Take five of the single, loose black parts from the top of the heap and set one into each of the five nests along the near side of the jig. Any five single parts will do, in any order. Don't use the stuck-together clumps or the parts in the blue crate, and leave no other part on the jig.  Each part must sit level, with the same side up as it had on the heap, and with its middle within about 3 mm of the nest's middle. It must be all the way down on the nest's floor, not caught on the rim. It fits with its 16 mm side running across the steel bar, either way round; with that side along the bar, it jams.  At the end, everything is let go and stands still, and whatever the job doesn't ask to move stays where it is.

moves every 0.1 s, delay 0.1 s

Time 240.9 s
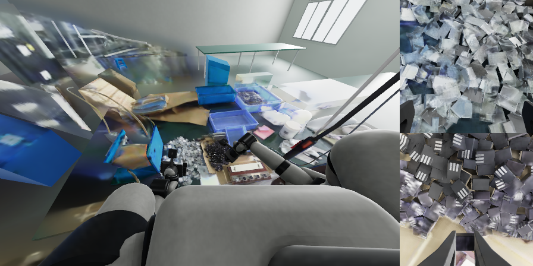C545 R544662345474596509568512572015e594586276 L467650335506565576600500492089e460605216

R525490462493457494500
R521492464494459494500
R518494466494462494500
R515497472496469494500
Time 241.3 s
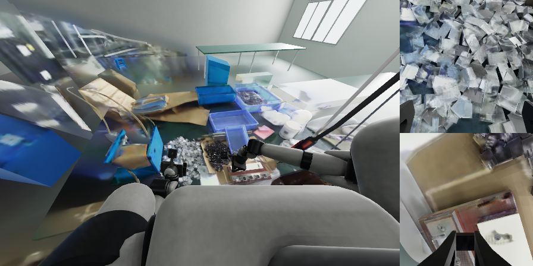C545 R550660327482597483516519597015e606564280 L467650335506565576600500492089e460605216

R513500477497474494500
R508504485498482496500
R506507491499488497500
R503508498500494499500
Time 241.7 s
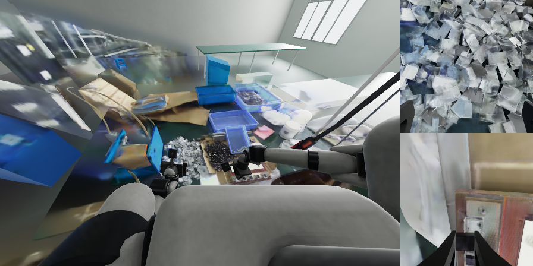C545 R555661318496597475486524596015e606558282 L467650335506565576600500492089e460605216

R497506498499497500500
R496504500
R496502499
R497501498
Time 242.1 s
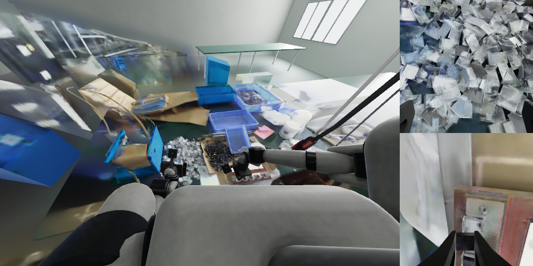C545 R556664318498597475483524596015e606559282 L467650335506565576600500492089e460605216

R497500499
R497500499
R498500499
hold
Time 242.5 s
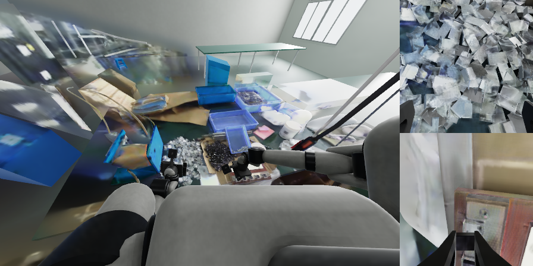C545 R555664317498597475483524595015e606559282 L467650335506565576600500492089e460605216

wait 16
R500498500
hold
hold
hold
R500501502501502499500
R500504503502505499500
R500503503502504499500
R500502501
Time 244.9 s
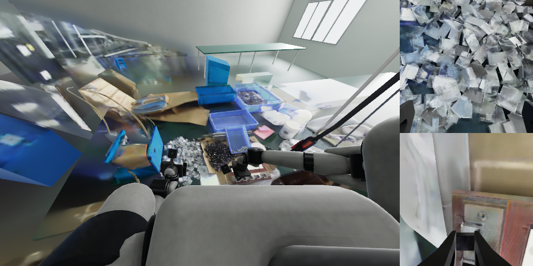C545 R555665318498597475485524596015e605560282 L467650335506565576600500492089e460605216

R499502502
R498501503
R498500504
R498499505
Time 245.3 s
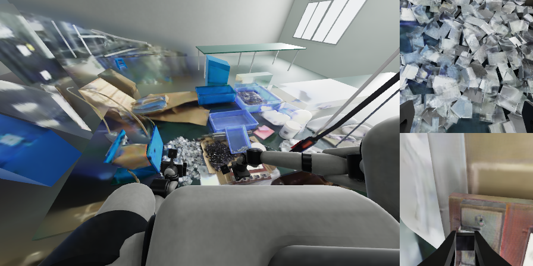C545 R555666318498597475486524596015e604561282 L467650335506565576600500492089e460605216

R499499505
R499499504
R499498503
R499498503
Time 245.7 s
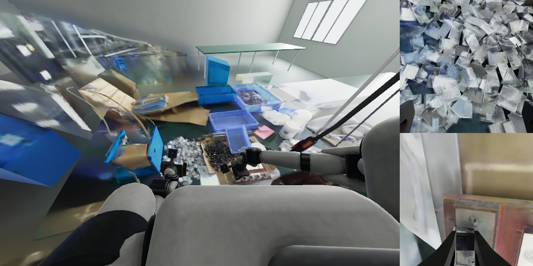C545 R554666319498597476487524596015e604562283 L467650335506565576600500492089e460605216

R499498503
R499498503
R499498502
R499498502
R499498502
R500498501
hold
R500499499
R501499499500500500508
R501499499500500500508
R501499499500500500506
R501499499
R501499499
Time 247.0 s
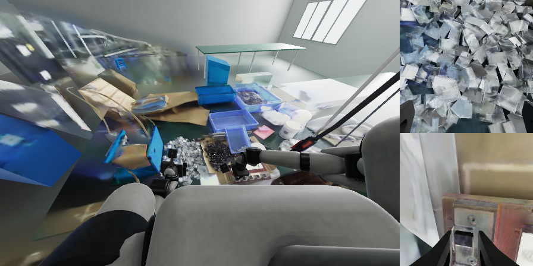C545 R554666319498597476487524596021e604562283 L467650335506565576600500492089e460605216

R501499498
R503491499501500502500
R505482500502501503500
R524472505505503511539
R541465514508505517539
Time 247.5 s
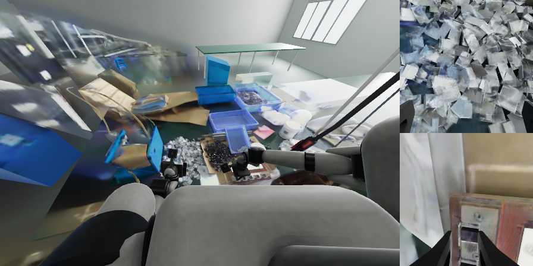C545 R554662319492597478485520597028e607558280 L466650335506565576600500492089e460605216

R561468515509509517525
R561476507507509517505
R546485501505507514500
R536489501503506509500
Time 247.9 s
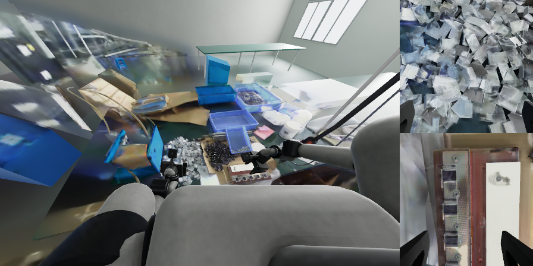C545 R571650326465593493490504599059e617544269 L467650335506565576600500492089e460605216

R519493500502503506500
R510496500501502503500
R504498499
R503499499
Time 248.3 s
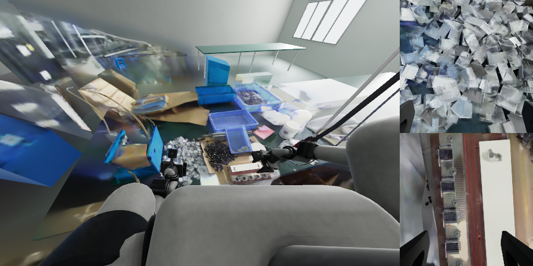C545 R578647327458591497493500600060e619541266 L467650335506565576600500492089e460605216

R503498499
R502499499
R502499499
R501499499
R502498500
R502498500
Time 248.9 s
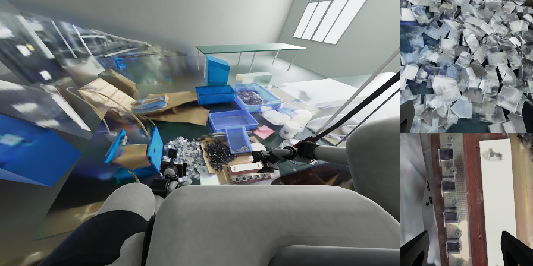C545 R578648327458591497494500600060e619541266 L467650335506565576600500492089e460605216

hold
hold
hold
hold
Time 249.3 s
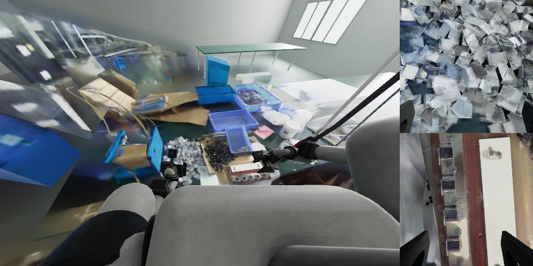C545 R579647327458591497494500600060e619541266 L467650335506565576600500492089e460605216

hold
hold
hold
hold
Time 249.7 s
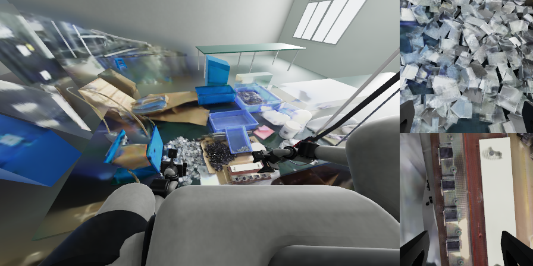C545 R579647327458591497494500600060e619541266 L467650335506565576600500492089e460605216

hold
hold
hold
hold
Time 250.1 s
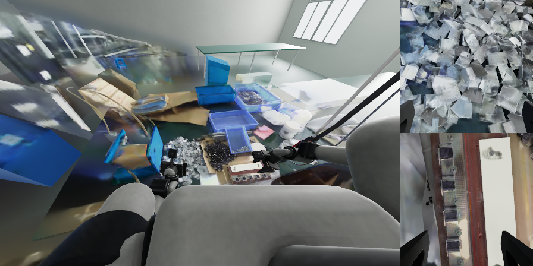C545 R579647327458591497494500600060e619541266 L467650335506565576600500492089e460605216

hold
hold
hold
hold
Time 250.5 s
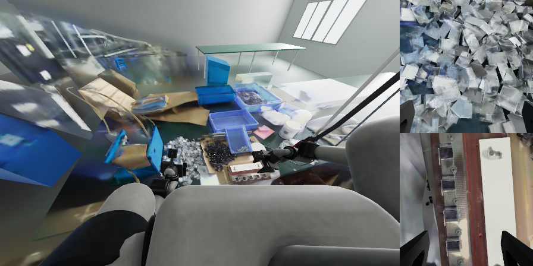C545 R579647327458591497494500600060e619541266 L467650335506565576600500492089e460605216

done
